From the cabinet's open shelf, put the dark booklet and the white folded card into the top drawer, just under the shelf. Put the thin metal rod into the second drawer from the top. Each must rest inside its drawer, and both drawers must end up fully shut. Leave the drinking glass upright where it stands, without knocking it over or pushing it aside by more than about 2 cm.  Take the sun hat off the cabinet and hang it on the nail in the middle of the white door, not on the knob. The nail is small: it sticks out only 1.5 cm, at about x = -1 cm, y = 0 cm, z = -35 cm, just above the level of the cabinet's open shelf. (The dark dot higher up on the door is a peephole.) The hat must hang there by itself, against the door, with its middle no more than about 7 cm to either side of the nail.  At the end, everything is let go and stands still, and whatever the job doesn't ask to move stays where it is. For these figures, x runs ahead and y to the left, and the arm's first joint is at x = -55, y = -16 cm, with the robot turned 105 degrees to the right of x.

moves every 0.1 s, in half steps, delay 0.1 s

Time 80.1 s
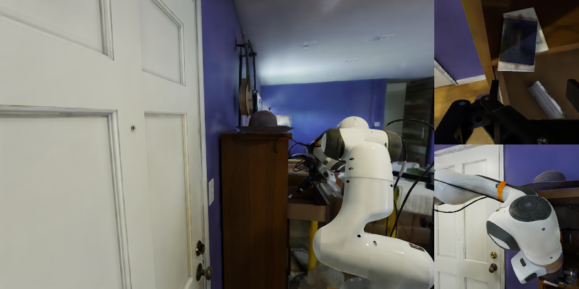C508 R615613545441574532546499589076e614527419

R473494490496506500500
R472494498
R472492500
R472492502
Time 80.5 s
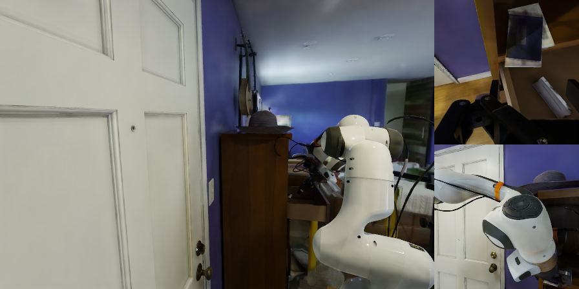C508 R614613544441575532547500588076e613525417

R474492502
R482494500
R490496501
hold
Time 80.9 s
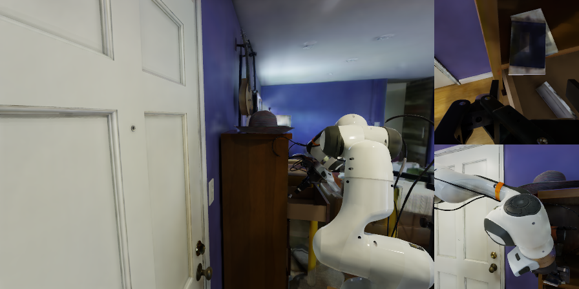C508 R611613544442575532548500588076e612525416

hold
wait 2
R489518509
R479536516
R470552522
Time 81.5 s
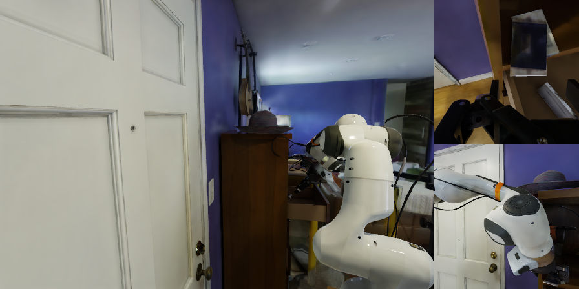C508 R610614544442575532549500587076e612525416

R464560527
R467556529502500504495
R472548528504500502495
R482530523
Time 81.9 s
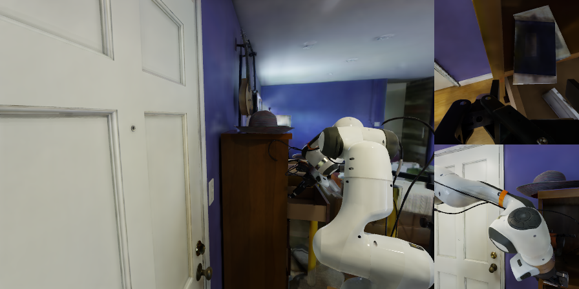C508 R605621546442575532550501587071e612526419

R491518517
R497508512504496500460
R499504510504496500460
R499504510504496500460
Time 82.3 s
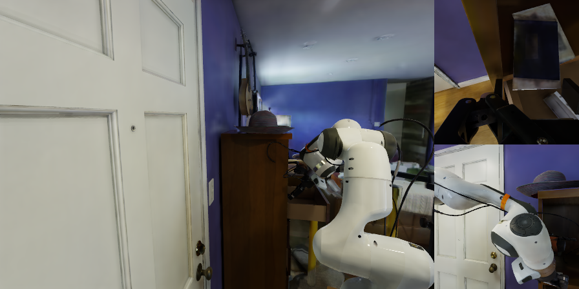C508 R604623547442575532550501586058e612527420

R499504510504496500460
R499504510504496502460
R499504510502498502460
R501504508502498500460
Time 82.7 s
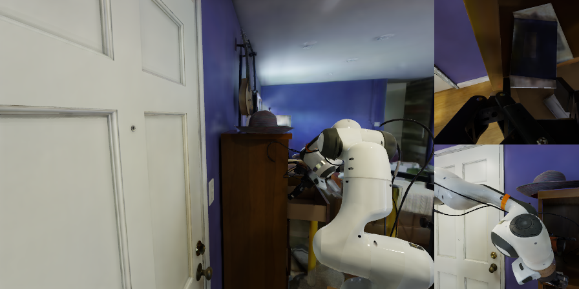C508 R604623547441574533549500587053e612527420

R501504508
R501504506
R502504504
hold
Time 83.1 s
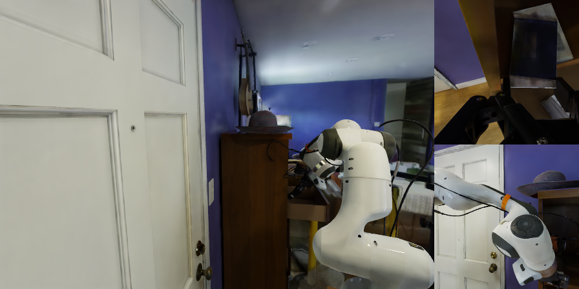C508 R604623548441574533549499587053e612528421

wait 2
R502504498
R502504498
R502504498
R502502498
R502502498
R502502498
R522494500
R544484504
R567478518498502502490
R582474531500502502490
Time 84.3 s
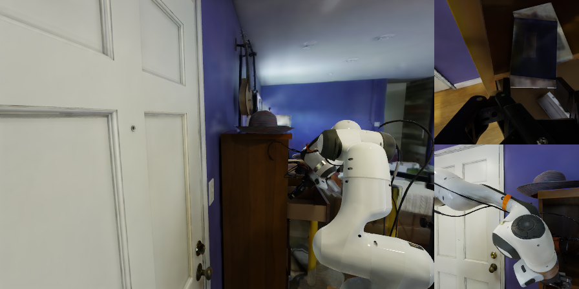C508 R608623550442574534550499587053e614529422

R586472547500504504490
R589474558500506504490
R589478564499508506490
R589480568498510506490
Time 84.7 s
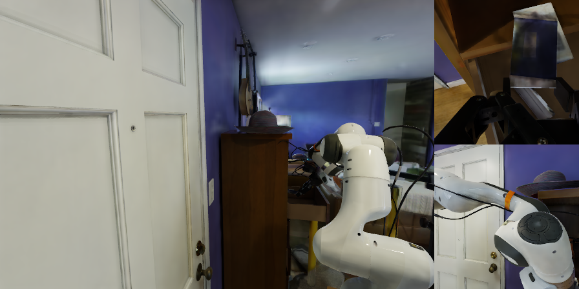C508 R622621557442573537552498585053e618535427

R576500571492508499490
R564518572489506493490
R544540572483504485490
R530556573482504480490
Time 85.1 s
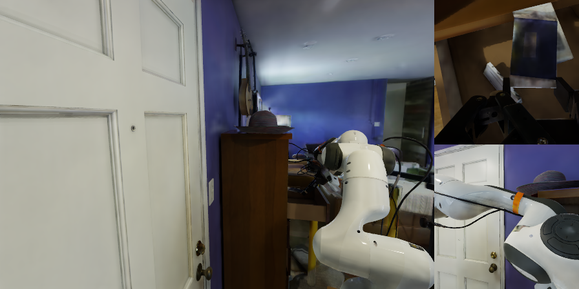C508 R632625565446576536554499584053e622545435

R512560571482504480490
R502560568483504483490
R491552559489504487490
R488544551493506493490
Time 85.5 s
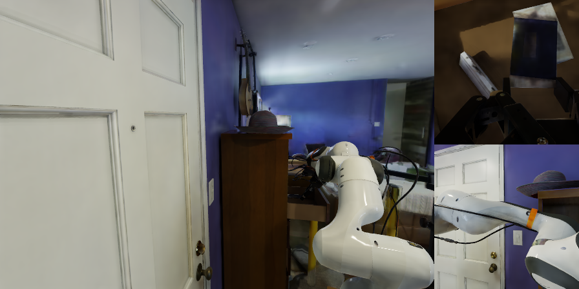C508 R631638574454583530554499584053e621558443

R484536545496506498490
R483532541498506498490
R485524537498506498490
R487520537500508498490
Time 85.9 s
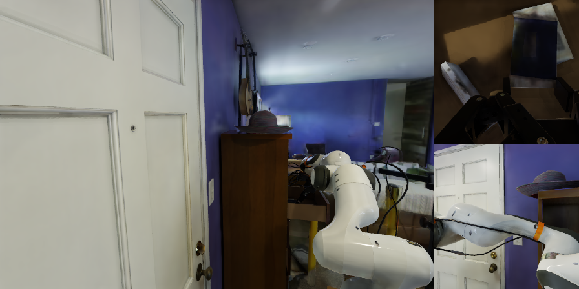C508 R626648578454584528552501585053e619567448

R493508532500508498490
R502500528500510498490
R508492521500510498490
R515486515500508498490
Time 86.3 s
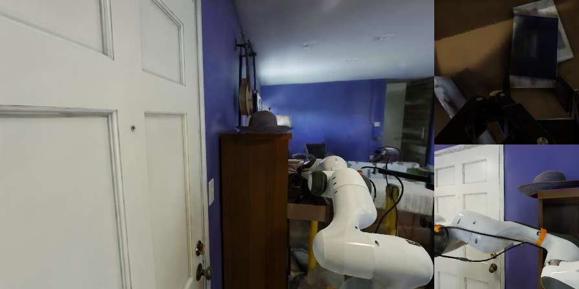C508 R622652581454584528553501585053e618572450

R517482511500508498514
R517482509500508498513
R517482509500508498513
R515482509500508498507
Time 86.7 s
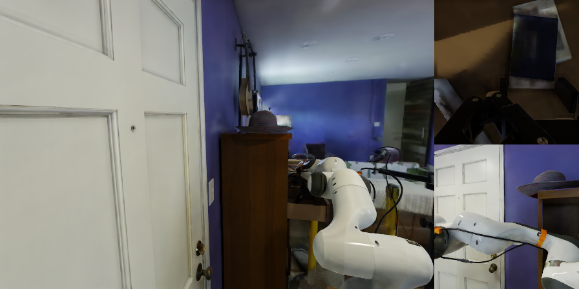C508 R623652582454585528553500585066e618573451

R513482509500508500500
R510486505
R508492503
R504496498
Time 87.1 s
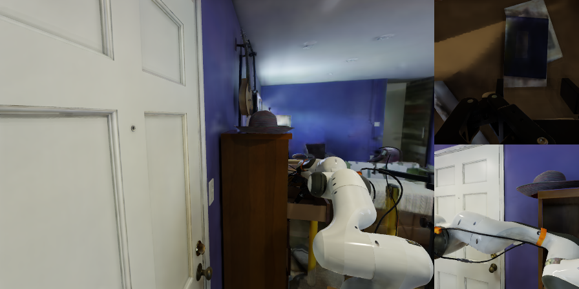C508 R624650583456585530556500583066e618573451

hold
hold
R496500500
R494500499
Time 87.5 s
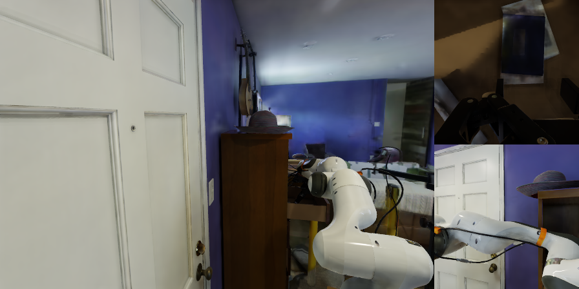C508 R625649583456585530556500583066e618573451

R494500499
R496500498
hold
hold
hold
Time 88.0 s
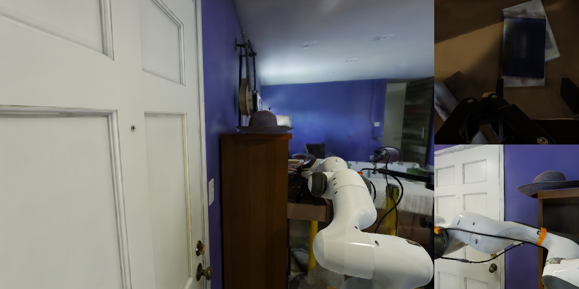C508 R624649583456584530556500583066e619571450

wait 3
R509462491
R517424485502500500500
R522390472513508507495
R522368456521514514495
R515370441530520523490
R510382425534520525494
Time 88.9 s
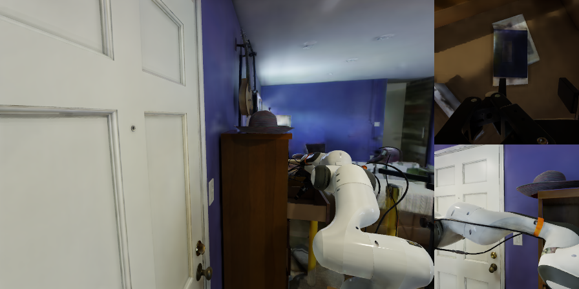C508 R629633584454578542562495578060e620561445

R514398403536520521489
R520412385539522517493
R536432361539518509488
R550450340538514501493
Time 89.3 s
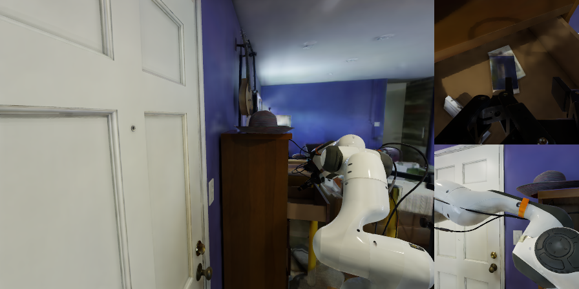C508 R633618575450561562571488569047e623542431

R563466327535512493488
R569472323535512489493
R578480332533510485491
R584484342534508483500
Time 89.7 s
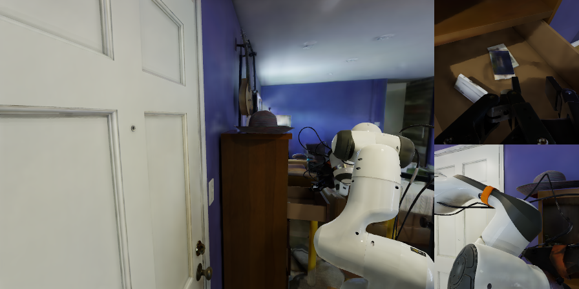C508 R644614554455549575575475561034e623529416

R596490364532506481500
R608496383532504479500
R605526419530500476500
R599552448528494476500
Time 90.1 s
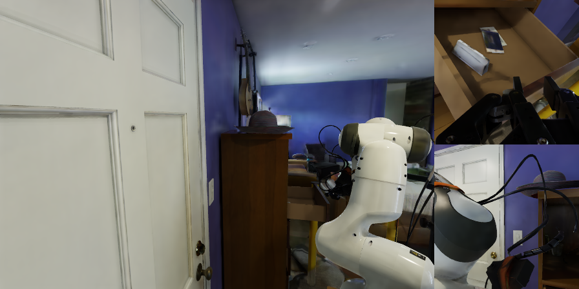C508 R660616536462543582572459555031e625524407

R561590493524488476500
R530618531518482477500
R477602558516476477500
R438574571514472477500
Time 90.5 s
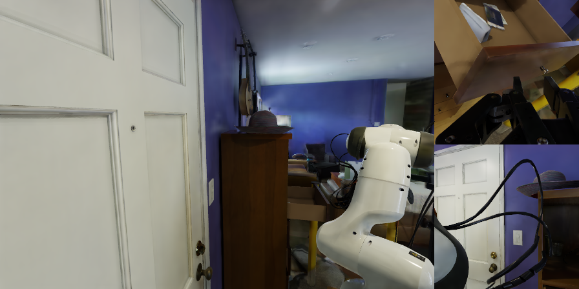C508 R664631534460541582563447558031e630528409

R408538572512472475500
R390510565510472473500
R377496560509472471500
R365496555507472470500
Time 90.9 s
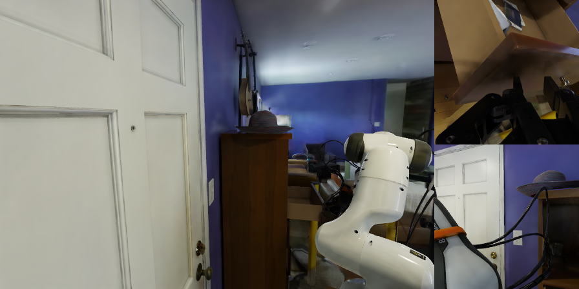C508 R649636542453542577548438563031e631533416

R361494550505472470500
R362494546505472470500
R368494541506474472500
R374494538506476476500
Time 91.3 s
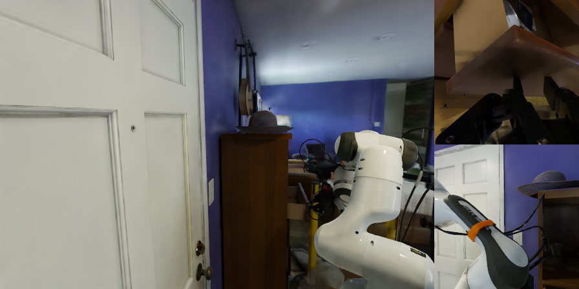C508 R628636549447547571530433568031e625532420

R395494531506484482500
R411496527503490488500
R434496522503496492500
R446496520502498494500
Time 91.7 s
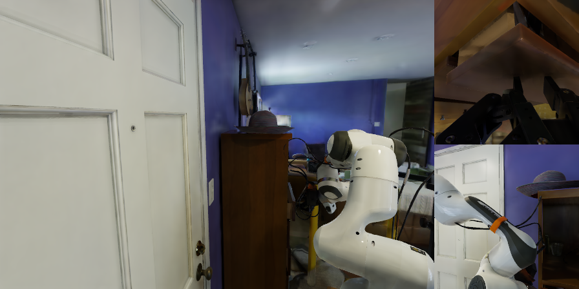C508 R612636553445550567521431569031e621532422

R460494517
R466494517
R479494514
R487494513
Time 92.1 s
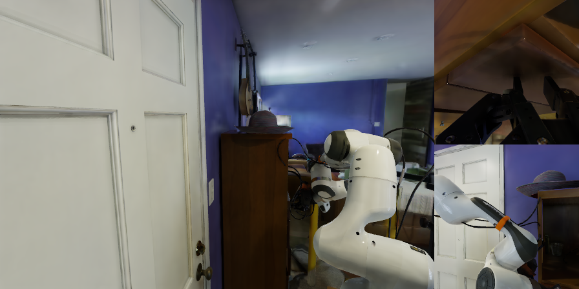C508 R608636554445551566519431570031e619532423

R487494511
R487494511
R485494511
R485494509
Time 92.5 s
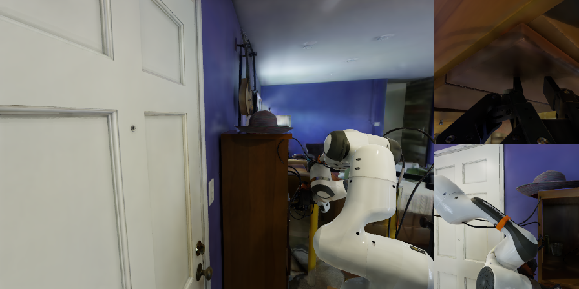C508 R608636555447551567520430569031e619532423

R485494507
R485494507
R485494507
R511476471
R534458435
R559440399
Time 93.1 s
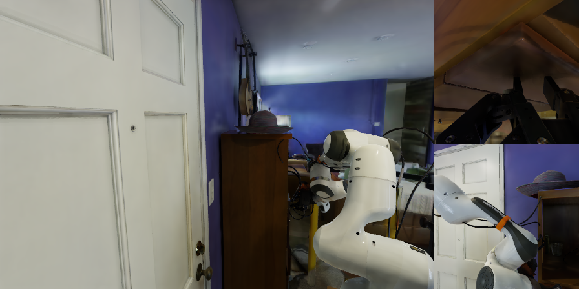C508 R608635554447551568519430568031e618530421

R583428369
R591416351500500496500
R581408344499500492500
R549392352499500486500
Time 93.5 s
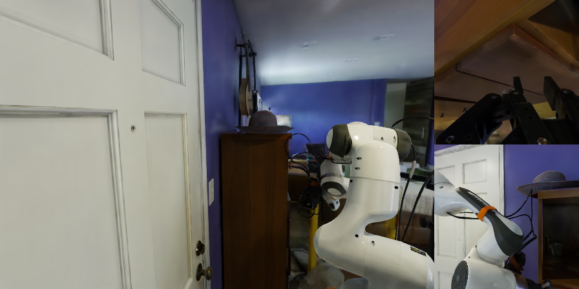C508 R618624541447549569520428566031e614522410

R522380359498498482500
R497370369496500480500
R484364376494500477500
R482364380494502477506
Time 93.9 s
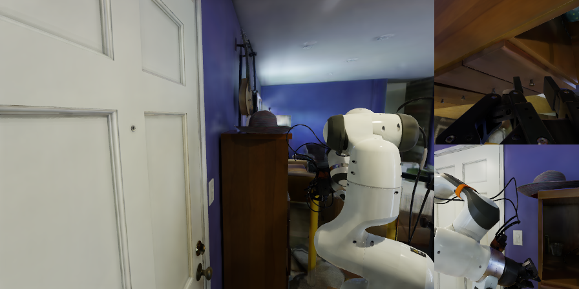C508 R619605527451552569511425565031e601514392

R482366382494502477506
R482370384494504477507
R484374386494504477500
R483376390494504477500
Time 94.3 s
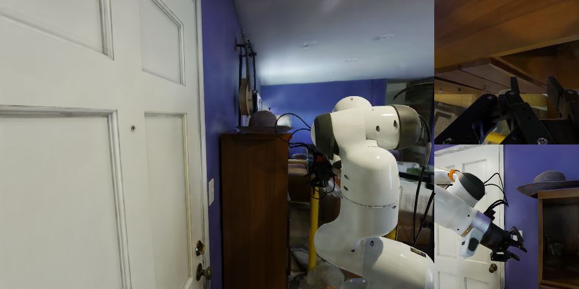C508 R614584516457558569501423564039e584513374

R485376392496504478500
R482376400496504480500
R482376408496506480500e401550415
R476376424494506481506e415548435
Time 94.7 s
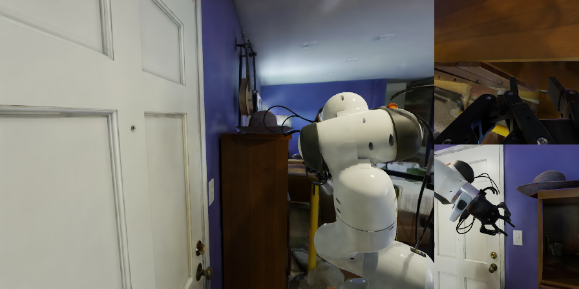C508 R608562506463561570491422562039e570517359

R473374438494506481506
R469372461492506481500
R468374479491508483500
R464378503491508487500
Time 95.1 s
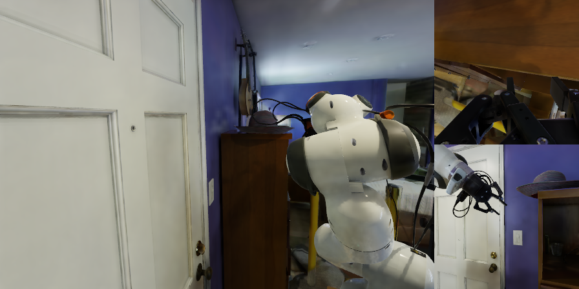C508 R599541499469563571483422561046e561523351

R462382521491508489500
R461384535491508491500
R462386545489508491500
R470396548489506493500
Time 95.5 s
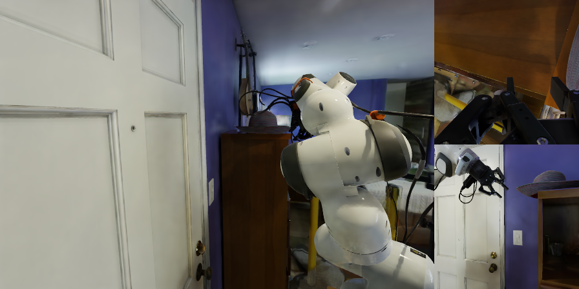C508 R587522502473564572479423560046e559523353

R478404548488506495500
R494428542490506497500
R509446533490508499500
R524470522490508499500
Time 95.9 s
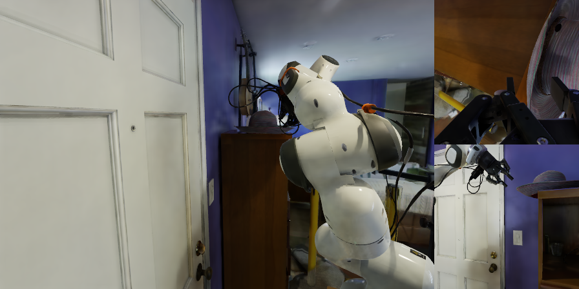C508 R578509508474564572477423560046e561521358

R533488513490508499500
R536498507490508499500
R538504505490508499500
R536504503490508499500
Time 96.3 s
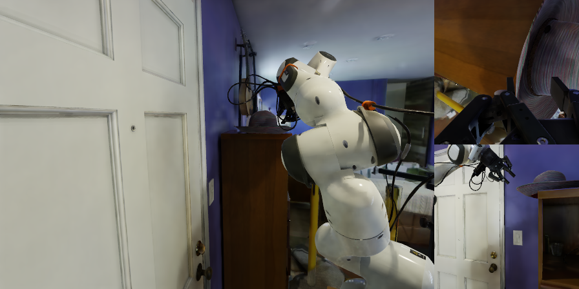C508 R578507509474564572477424560046e562520360

R536506501490510499500
R530504503492508499500
R520502504494504499500
R508500503
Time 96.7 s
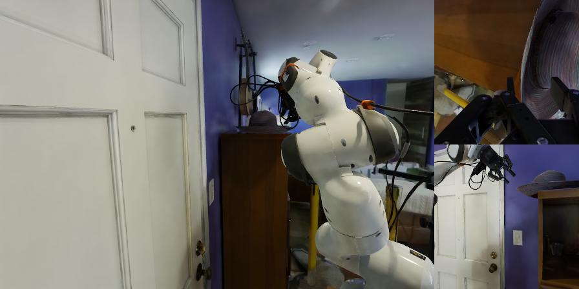C508 R582508509477567570478426564046e563519362

hold
hold
R496500498
R498502498
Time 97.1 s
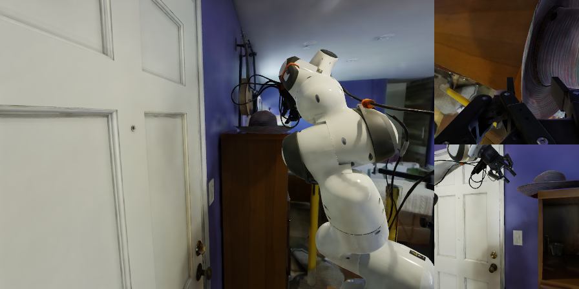C508 R582507510477568569479427565046e563519363

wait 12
R493518513500502500500
R488534529
R480546546502504500493
R479550558504506500493
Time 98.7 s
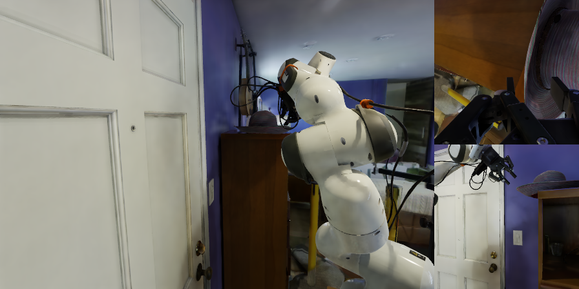C508 R580511511477569569478428565044e563519364

R481546559504506502492
R485540557504506502500
R492526547504506504500
R497516540504504504500
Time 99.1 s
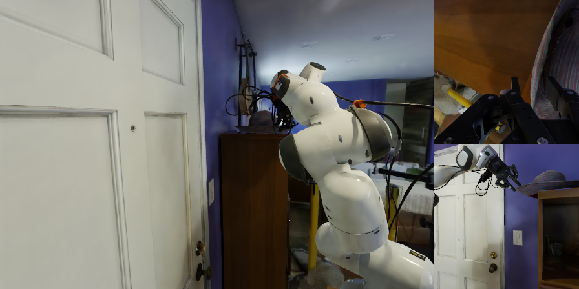C508 R577519518479569569478428566036e562519365

R502504528504504504500
R502496522504504504500
R502492518506504504465
R502492518506504502465
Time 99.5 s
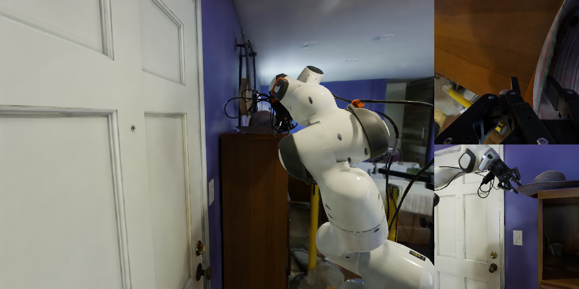C508 R577520519479569569479428566033e562519366

R500492518506502502468
R501494516504502502478
R501496512502502504488
R501498510502500502492
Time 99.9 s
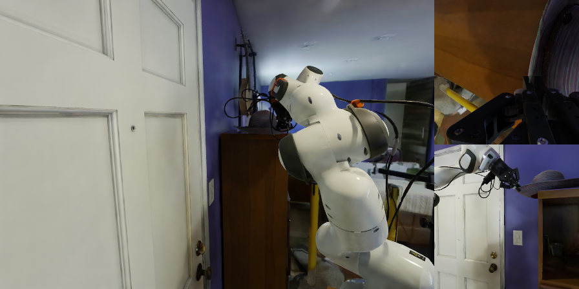C508 R577519520479568570481427565008e562519366

R499500508500500502493
R498502506500498500493
R498504504
R498502502
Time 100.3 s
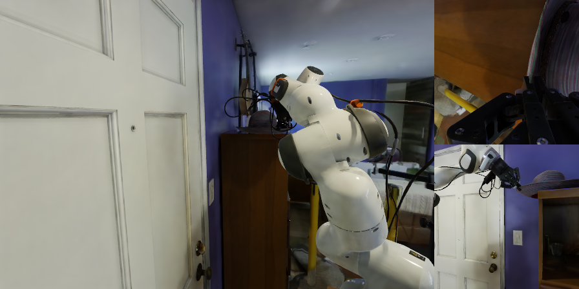C508 R577519521479567571481426565007e562519367

hold
hold
hold
hold
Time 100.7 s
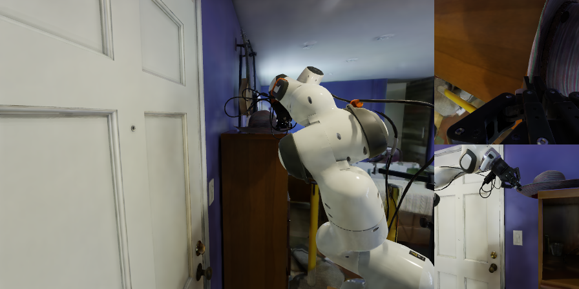C508 R577519522479567571481426564007e562519367

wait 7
R498502498
R498502498
R498502498
R498502498
R498502498
R498502498
R498502498
R498502498
hold
hold
hold
hold
R502462482
R503422466
R508398430495486488493
R516378405496476478493
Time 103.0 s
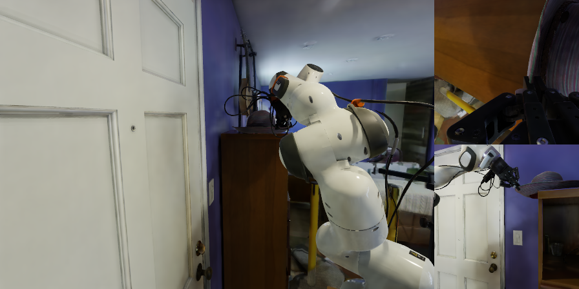C508 R575516517477571567476429567007e563518366

R520384383495460467493
R517400373493450461493
R509426374494442457493
R502444382496438455493
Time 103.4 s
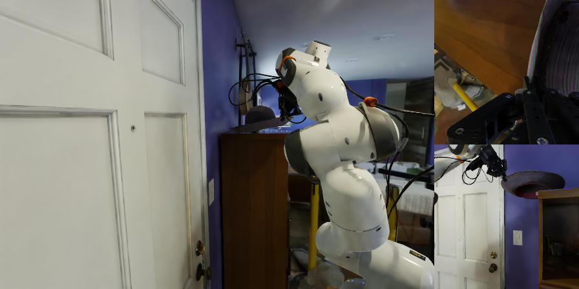C508 R577505497477581554446443562007e566517364

R491462397502434458493
R484476406505432460493
R475490414511430461493
R469502415515430463493
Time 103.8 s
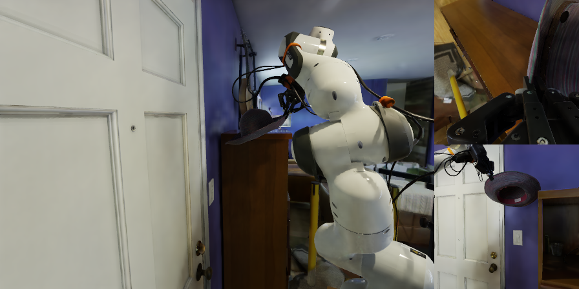C508 R574505482477587543419458541007e568517360

R463512419519430463493
R459524418519430465493
R456534422521430468493
R456542424523428470493
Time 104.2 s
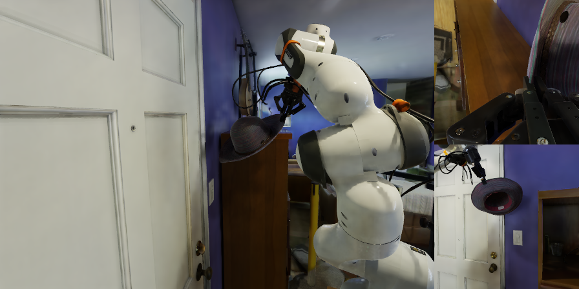C508 R566509468477591536403476499007e568520351

R456546428524428472493
R456550432524428472493
R451552434528428474493
R449554435530428474493
